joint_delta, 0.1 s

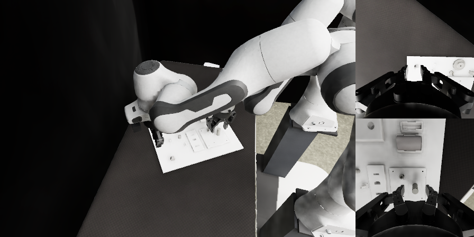R joints 60 14 -27 -143 11 154 33, 407 -17 59, 0 -3 -100, -82 -57 1, 54. L joints -15 20 12 -108 -4 127 -82, 621 207 186, -1 0 -100, 58 -81 -1, 32. Camera 407 676 890, 18 -63 -75, -96 -27 0

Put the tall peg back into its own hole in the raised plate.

R476512528497544519463500 L500500500500500500500499
